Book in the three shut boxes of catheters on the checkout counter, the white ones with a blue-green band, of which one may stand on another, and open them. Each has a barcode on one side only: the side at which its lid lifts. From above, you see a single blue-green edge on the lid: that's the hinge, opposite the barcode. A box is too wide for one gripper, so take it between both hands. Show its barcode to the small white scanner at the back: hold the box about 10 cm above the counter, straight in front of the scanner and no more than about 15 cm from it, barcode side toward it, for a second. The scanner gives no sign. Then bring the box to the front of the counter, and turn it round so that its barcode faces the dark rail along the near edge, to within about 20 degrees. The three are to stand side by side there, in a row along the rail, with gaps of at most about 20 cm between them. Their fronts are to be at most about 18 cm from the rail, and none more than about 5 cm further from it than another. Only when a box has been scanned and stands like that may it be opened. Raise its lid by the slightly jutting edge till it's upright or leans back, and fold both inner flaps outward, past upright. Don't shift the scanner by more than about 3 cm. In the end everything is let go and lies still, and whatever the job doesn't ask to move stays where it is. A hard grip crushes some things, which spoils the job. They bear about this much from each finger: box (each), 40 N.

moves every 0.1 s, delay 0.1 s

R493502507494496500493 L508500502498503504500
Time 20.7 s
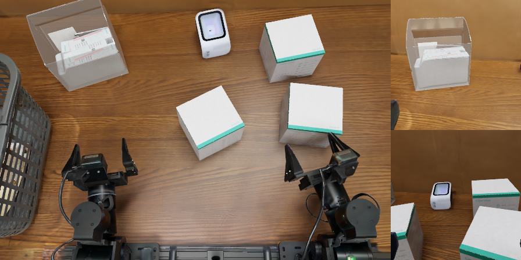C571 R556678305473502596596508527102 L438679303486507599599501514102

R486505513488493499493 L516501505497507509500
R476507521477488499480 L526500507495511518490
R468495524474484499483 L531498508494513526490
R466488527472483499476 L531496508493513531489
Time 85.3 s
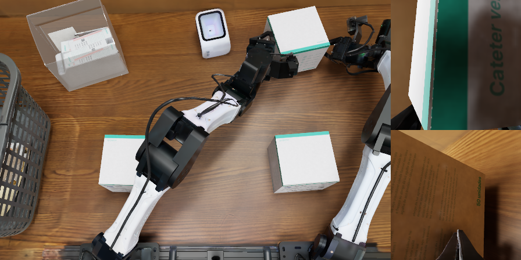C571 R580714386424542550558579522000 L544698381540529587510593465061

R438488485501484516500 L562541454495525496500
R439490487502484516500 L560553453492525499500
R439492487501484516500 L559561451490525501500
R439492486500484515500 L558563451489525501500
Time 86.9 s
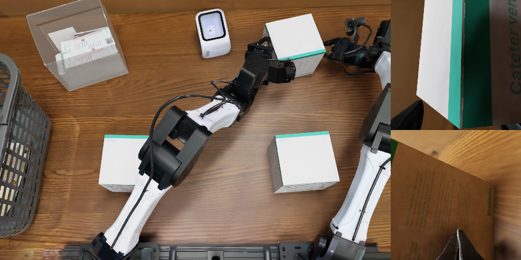C571 R580715388422540549555580522000 L544704380539528587510593465061

R502493500 L494542495495501505500
R502493500 L494541495495501505500
R502493500 L495542495494501505500
R502493500 L495541495494501506500
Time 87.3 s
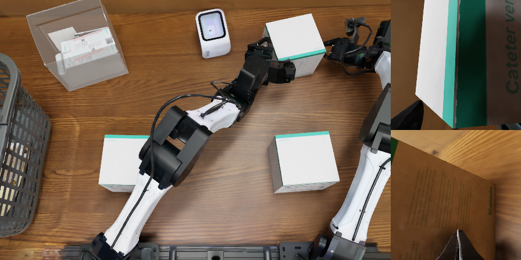C571 R579715388422540549555581522000 L544705380539528588510593466061

R502494500 L495536495495501505500
R502494500 L496522497497501503500
R503495501 L497506500
R503495501 L499496502
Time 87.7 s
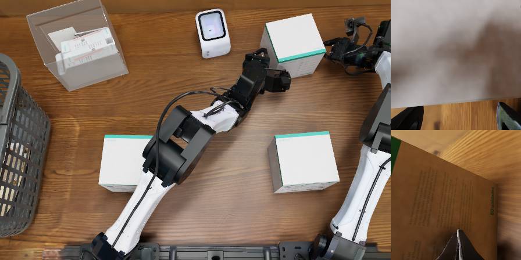C571 R579715388422539549554581523000 L543715378539535585505592460061

R502496501 L499495503
R501496500 L500496502
R500497500 L500495501
R500497500 L500496501
R500497500 L500496501
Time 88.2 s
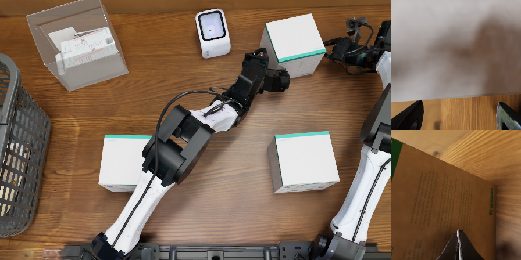C571 R580715388422539549554581523000 L542715379539534585505592461061

R500497500 L500497501
R500497500 L500497501
R500497500 L501497501
R500497500 L501497500
R500497500 L501497501
R500497500 L501497500
R500497500 L501497501
R500497500 L501497500
R500497500 L501497500
R500497500 L501497500
R500498500 L501497500
L501497500
L501497501
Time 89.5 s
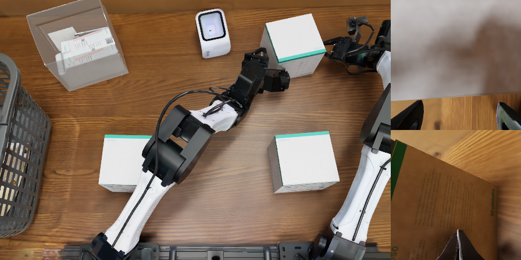C571 R580714388422539549555580523000 L542715379539534585505592461061

L500497500
L501497500
R497500500498500501500 L505497500500499500500
R495499500496499502500 L509496500500497500500
R493499500497499502500 L510496501
R493498503501499500500 L510499500
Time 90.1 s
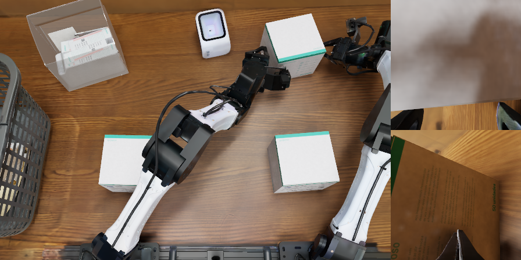C571 R580713387422539548553582520000 L542714380538534586506592461061

R494502503 L508506497
R495502502 L505510496
R496503501 L504512496
R495503501 L504512496
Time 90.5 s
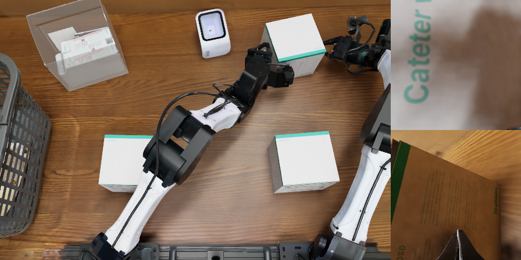C571 R580713387422539548554582521000 L544711380538532587507592462061

R495503501 L504512497
R495503500 L503511497
R495504499 L503509497
R495503499 L502505498
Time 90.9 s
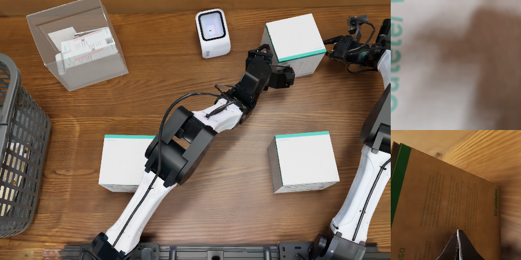C571 R580713388422539549554581522000 L544713380536534587507592462061

R496503499 L502501499
R498502499
R498502499
R498501499
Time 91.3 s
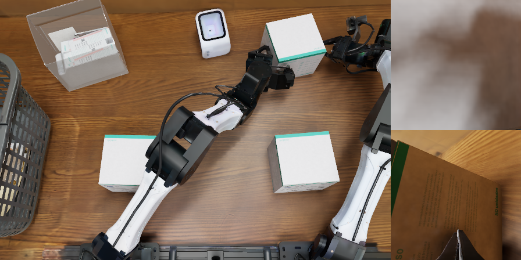C571 R580713388422539549554582521000 L544714380535534587507592461061

R498501499
R498501499
R498501500
R498501500
R498501500
R498501500
R498501500
R498501500
R498501500
R498501500
R498501500
R498501500
hold
R487499498501496502500 L514496492501506498500
R475498495501493504500 L527492485501512497500
R463495493501490507500 L542488476501517495500
R450493491500487510500 L556483467502523493500
R445492490500486512500 L562481463502525492500
R440491488500485513500 L567480459502528492500
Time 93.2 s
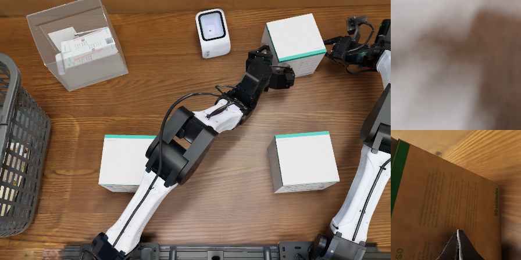C571 R579713388422539549554581522000 L544714380536534587508592461061

R441471492504484513500 L567462460504528491500
R442451496508483513500 L567443461506527489500
R442443496508483513500 L567437461506527490500
R442436497509483513500 L567430460506527490500
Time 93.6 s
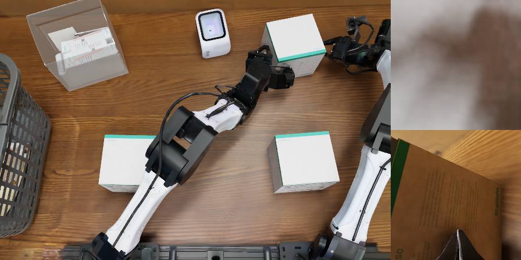C571 R579713387422540548554581521000 L544714380536534587508592461061

R442433497510483513500 L567427460506527490500
R442431497511484513500 L567427461507527490500
R442438497511484513500 L567433461507527490500
R442446496510483514500 L567440460506527490500
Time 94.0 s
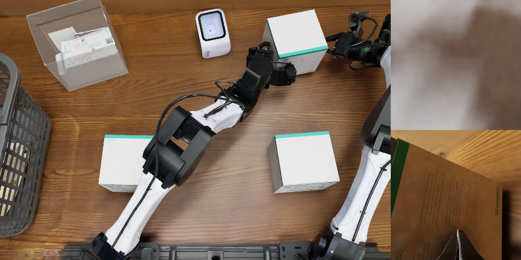C571 R580707387422541548555581521000 L544709380536534587508592461061

R441454495508483514500 L566447459506527491500
R441457496508483515500 L566450458505528491500
R442457496508483515500 L566450458505528491500
R442457496508483515500 L566450458506528491500
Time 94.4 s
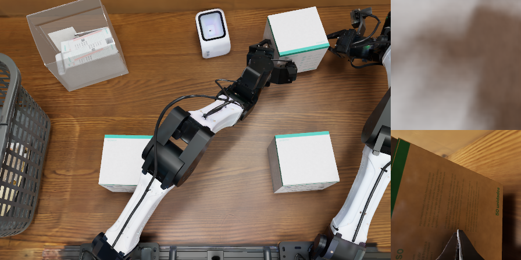C571 R580706387423541548556580521000 L544707381536533587509592461061

R442457496509483515500 L567450458506528491500
R442458496509483515500 L567451458506528492500
R442459496509483515500 L567451458506528492500
R438462491508483514500 L559457454504528493500
R433465485507483514500 L551463451502529495500
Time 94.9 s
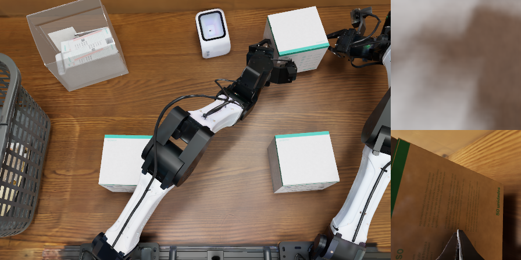C571 R579705387423541548556580521000 L544707381536533587509592461061

R425460477509481513500 L540460446501529496500
R419453474512480511500 L533455444501529496500
R416447471515479510500 L528450443503529495500
R415446469517479509500 L526450442504529495500
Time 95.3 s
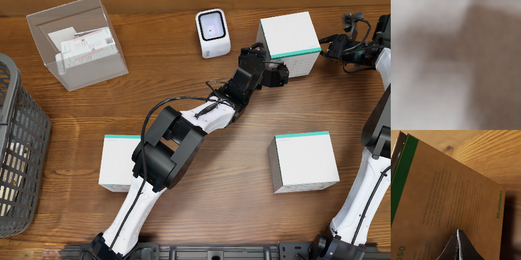C571 R572705383422541547557578527000 L537706377536537585507590458061

R414450464517479508500 L524453440504529494500
R413455460515478507500 L521457438504529494500
R411458456514477506500 L518459437504530494500
R410458455516477506500 L515458437504530494500
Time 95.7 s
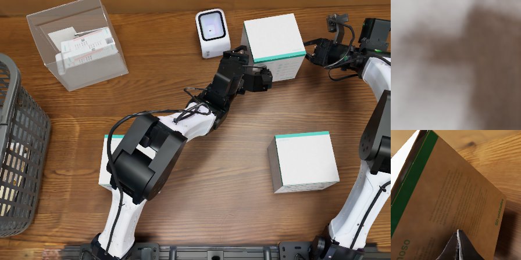C571 R560698376422540548560569541000 L524700370537537585506590458061

R409457454517476505500 L513457437505530494500
R411458451516476505500 L512457437505530494500
R412459450516476505500 L511458438505529493500
R413460449515476504500 L511460440505529493500
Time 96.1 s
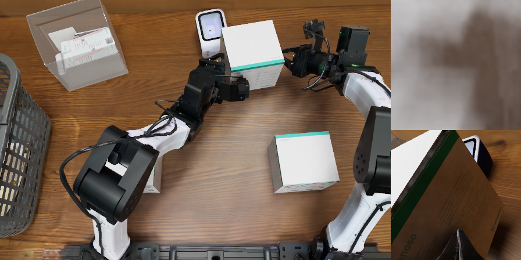C571 R544693368422539549563555555000 L509695361537537585506590458061

R421463452512476506500 L518465446505528493500
R430465456510476507500 L525468452504528493500
R442470463507477509500 L538473459504528494500
R450474467504478510500 L545476464504527494500
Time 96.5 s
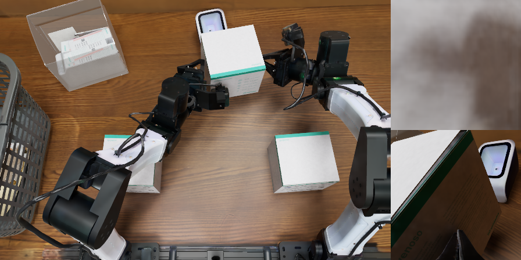C571 R532688362422539550563545563000 L497690355537537585506591458061

R454476469503478511500 L550478466504527494500
R455477470503478511500 L550479466504527493500
R455476470503478511500 L550478467504527493500
R455476470503478511500 L550478467504527493500
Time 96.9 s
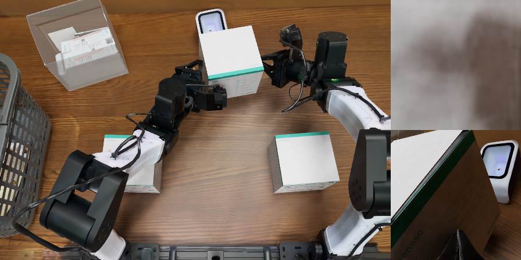C571 R531688361423539550563544564000 L496690354537537585506591458061

R455475470503478511500 L550478467504527493500
R455475470503478511500 L550478467504527493500
R455475470503478511500 L550478467504527493500
R455475470503478511500 L550478467504527493500
R455475470503478511500 L550478467504527493500
R455475470503478511500 L550478467504527493500
R455475471503478511500 L550478467504527493500
R455475471503478511500 L550478467504527493500
R455475471503478511500 L550478467504527493500
R455475471503478511500 L550478467504527493500
R452475465500473515500 L543480463503516493500
R449475460496469518500 L536483459503505492500
R447478453489466521500 L529486447504495491500
R446480449483465524500 L524489442504489490500
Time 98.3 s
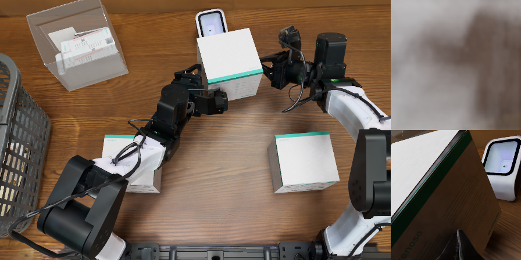C571 R530689359420539545560548564000 L496691350530537588508591459061

R446483450479466525500 L523488440504487488500
R448488451475469525500 L521490442504486487500
R449491453472472523500 L520492446504485484500
R450493454470475522500 L519492450504484481500
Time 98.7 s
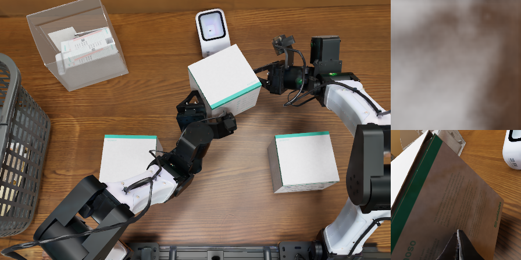C571 R526692351412540527548568555000 L495694333505535594520592465061

R450494456469478520500 L522489457504483478500
R451496458468481518500 L526487463505482475500
R455496462471484516500 L526486471506483475500
R459493468475487515500 L526485478508483473500
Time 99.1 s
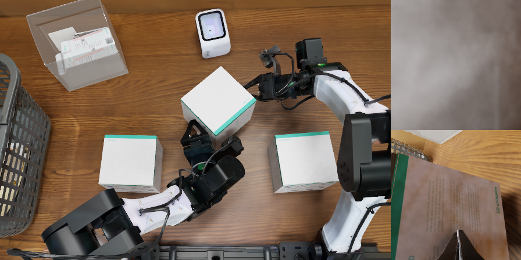C571 R520697342410543505542585531000 L494699317482535592526592470061

R461495468476488514500 L522486483509485477500
R462498469477489512500 L518489486510486481500
R466509468480491512500 L517495494510490486500
R470517467482492511500 L516500500511493490500
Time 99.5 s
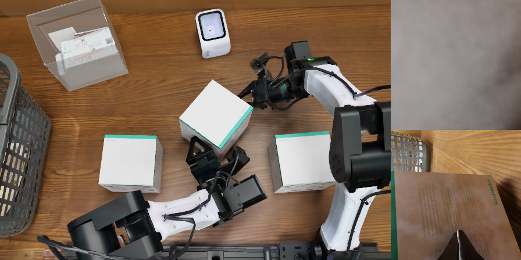C571 R517701337411544493543589516000 L494702308469536588530592473061

R473518468485493511500 L510504503510496495500
R473518470487494512500 L505505503508499498500
R473514472489494512500 L505501506509500498500
R473513472488494512500 L506499507509500498500
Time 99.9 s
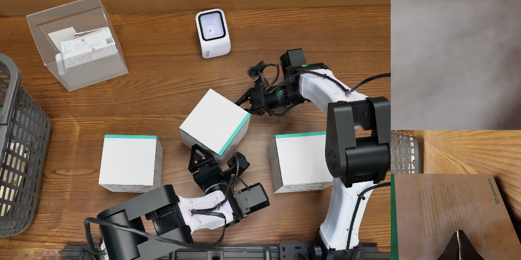C571 R516708336411545492544589514000 L495711306467536587533591475061

R474515471487493510500 L505498506508500500500
R475517470487493509500 L505498505507500500500
R474513470487493509500 L505495505506500499500
R475512470487493509500 L505493505505500498500
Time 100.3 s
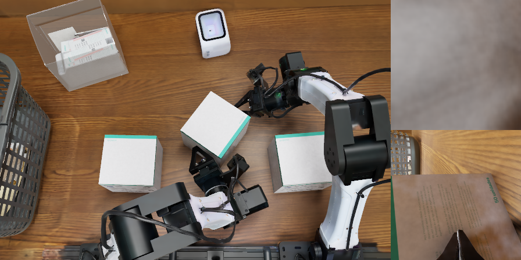C571 R516711336411545492544589515000 L495714306466534588532592477061

R475512470487494509500 L505493505504500497500
R475512470487494509500 L505493505504500497500
R475511469486493508500 L505493505504500497500
R476511469486493507500 L505492505504500497500
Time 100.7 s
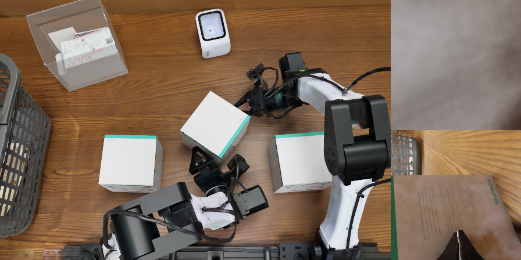C571 R516711336411544493543589516000 L495714306466534588532592477061

R476511469486493507500 L505492505504500497500
R476511469486493507500 L505492505504500497500
R482514478489495506500 L502494503503500498500
R488517486491497504500 L498496501502501499500
R494513500495499503500 L494498498501500499500
R501509513498501502500 L490500495
R509508523494504500500 L485496487501499498500
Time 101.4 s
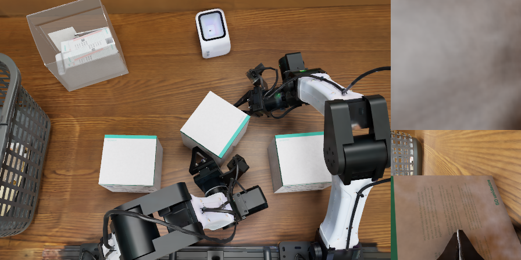C571 R516712336410544493542589516000 L495715306467535588533591476061

R520506532490507499500 L479491479502499498500
R527488534495508495500 L476476479497502503500
R532473531502508491500 L479462485492504505500
R539466523509508482500 L481450497483504508500
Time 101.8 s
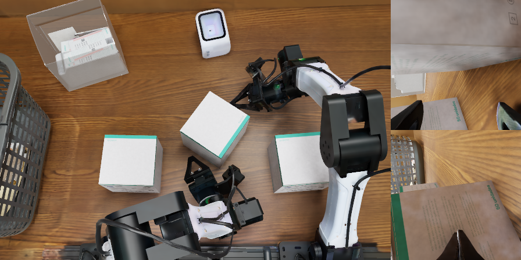C571 R517709340411545489544589507000 L491714299468542585527590466061

R544461516515508475500 L480448504474504513500
R542465507518506471500 L481457511469503514505
R540477498517506469500 L480467514467503514505
R539496490514506468500 L479484515463505513505
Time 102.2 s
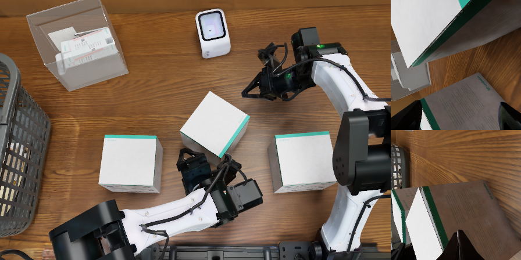C571 R524696341422563500562577517000 L486699299462561570516578440064

R539508487512506468500 L480493517461506511500
R534509488515505467500 L484496520461508506500
R532505488518505467500 L486499521460510503500
R532502487520505468500 L488498523461513496505
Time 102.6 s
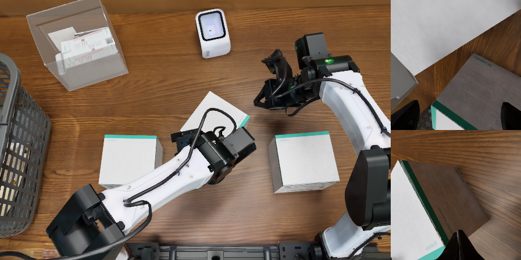C571 R531695333444582512581552526000 L482696305458582539510547412068

R532500487521506468500 L491497526462515490505
R530500486522506469500 L493496527466519484505
R528499486523506470500 L496496527468521480500
R526498485525506472500 L498495527473524475500
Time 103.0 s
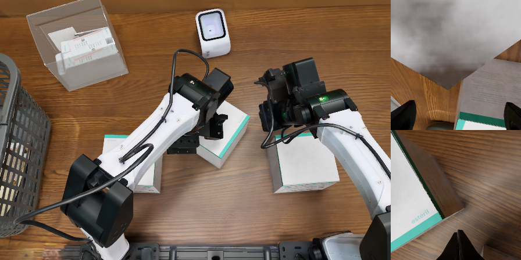C571 R533694324467589531590520538000 L480694316470595507504509400074

R524497486526506473500 L501495529477525471500
R521497486527506476500 L502494528483527468500
R519496487528506479500 L504494527488527466500
R515502488527506482500 L507499524493528465505
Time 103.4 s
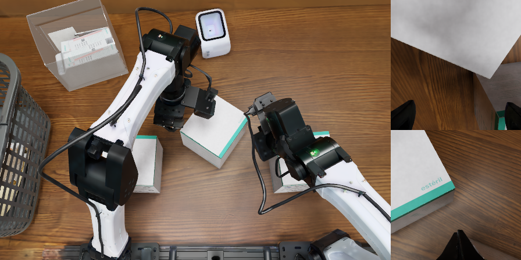C571 R533693315483582555589489545000 L480692326499599486483486402074

R512507489526505484500 L510504522496528464505
R505524491524505486500 L512522513498527466500
R500538494522504488500 L512537506499525468500
R498546500516505492500 L513547497499519477500
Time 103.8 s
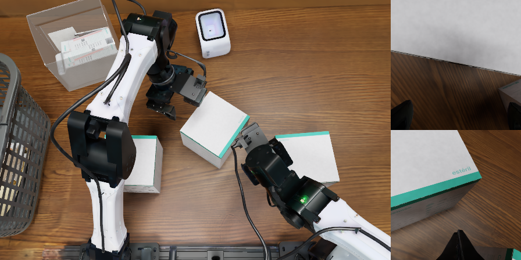C571 R527698308484564575583468546000 L484696334530593477455492411078

R499551506510507494500 L512553489497514487500
R494527516507508498500 L511533485498506495500
R488504523505507500500 L509512483499501500500
R488491526505507502500 L510500483
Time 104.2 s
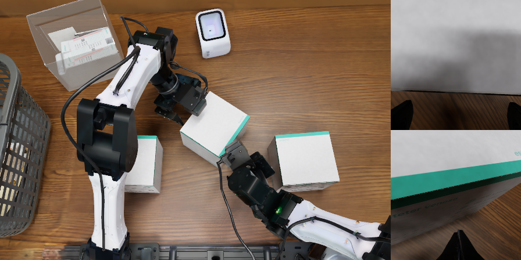C571 R521712307483557581581461544000 L490710333541587473444500417078

R484486527506507503500 L509494485
R485486521505504504500 L513487485500500497500
R478480518504501509500 L522483480497502492500
R467471517505497514500 L535479472493503486500
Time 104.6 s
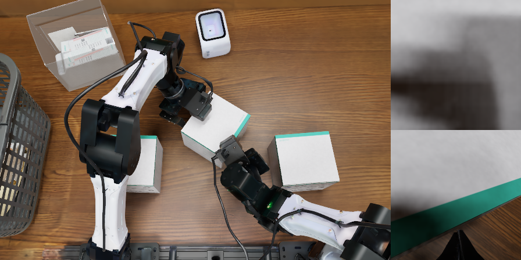C571 R519712310486556582581459542000 L492712332540588474444500417079

R457464517505494518500 L546475465491504481500
R456452519507494519500 L548464469493504480500
R456441520508495520500 L549454473495504479500
R457433520508495520500 L549446473495504479500
R457428519508495520500 L548440473495504479500
R458431518508495519500 L548442472495503479500
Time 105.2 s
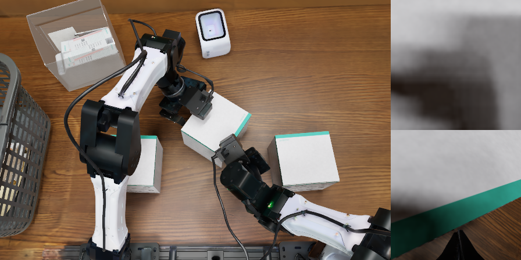C571 R519709310487556582581459542000 L492709332539588473444500417079

R460436517507495519500 L548446471494503479500
R460443517507495519500 L548453471494503479500
R459448516507495519500 L548459471493503479500
R460451516507494519500 L548462470493503479500
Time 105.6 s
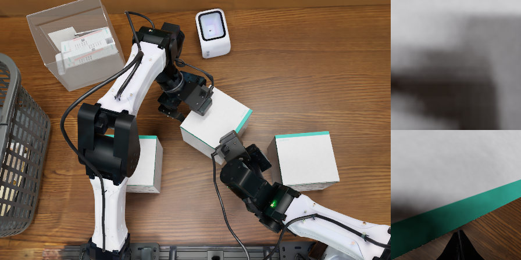C571 R519704310487556582581458541000 L492704333539588474443501418079

R460452516507494519500 L548463470493503479500
R460452516506494519500 L548463470493503479500
R460452516506494519500 L548463470493503479500
R460452516507494519500 L548463470493503479500
R459452516507494519500 L548463470493503479500
R460457510502489523500 L545463463489496480500
R460462505497484527500 L541462457485490481500
R459456501494478533500 L538456451484482480500
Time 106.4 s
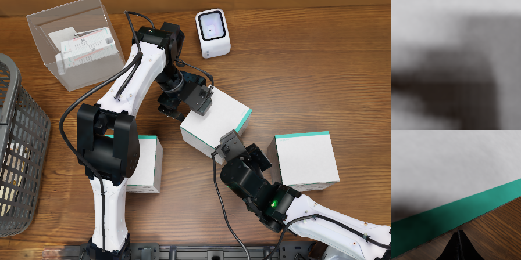C571 R519703311485556581582461542000 L492703333539589476445501417079

R459454496492473536500 L538451448483476479500
R461456493490471536500 L540450446484475478500
R461461489489468535500 L542452446485476477500
R459460489489466534500 L543460446487477477500
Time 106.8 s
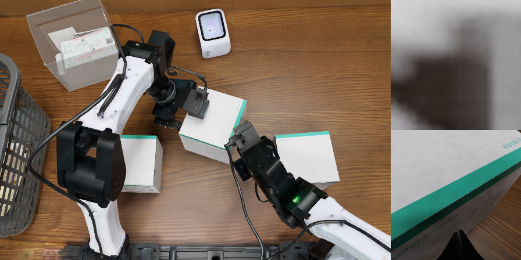C571 R520697312466556575585484550000 L488699327542589485468499405079

R456457489490464533500 L543466447488479478500
R457462487488463531500 L542468449489480479500
R458464486487463530500 L541468452491480479500
R458465486485463530500 L540469456493480480500
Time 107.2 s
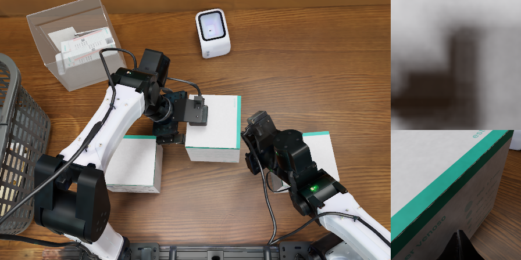C571 R521696314447556563580509559000 L487698319544590498498498400079

R459465483484464529500 L539470458494480480500
R460466482482465529500 L538471462496480480500
R461466482481466529500 L536472466498479480500
R462467482479468529500 L535472471500479481500
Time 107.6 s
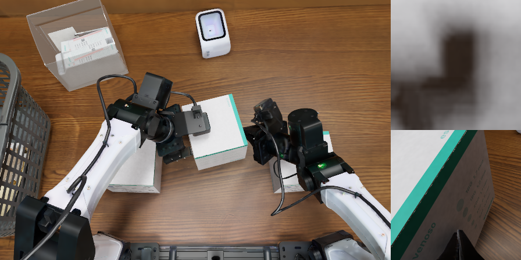C571 R521696316433557547571532563000 L487697311541590511527499404079

R463467482478471529500 L533473476501479482500
R463467483476473528500 L531474481502478483500
R463467483474475528500 L529475485503477484500
R463468483474478527500 L527475489505476484500
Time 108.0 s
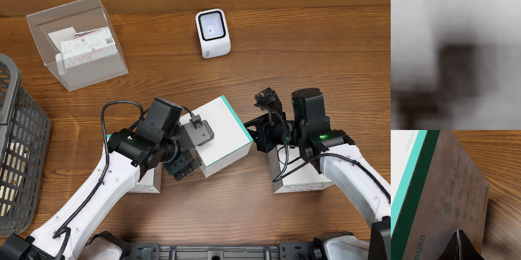C571 R520697318425560528563553556000 L489696303536590523552501415079

R464469484473481526500 L525475494506475485500
R464470484472483524500 L522475497508475485500
R464473485470485523500 L520475501509474486500
R462475483470486521500 L517474505511472487500
